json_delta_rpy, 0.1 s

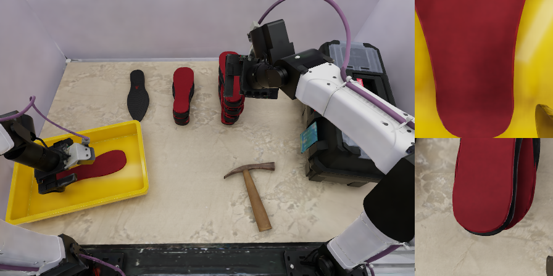R 426 -107 191, 62 23 -75, 11 -97 -21, 90. L 244 429 28, 8 -15 -99, -94 -34 -2, 80. Camera 0 -7 694, 49 -1 -87, -1 -100 0

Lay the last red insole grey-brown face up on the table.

{"right": {"position": {"x": -9.8, "y": -1.1, "z": 3.7}, "rotation": {"roll": 2.4, "pitch": -0.9, "yaw": 1.3}, "grip": 1.00}, "left": {"position": {"x": 0.1, "y": 0.1, "z": -0.5}, "grip": 0.89}}
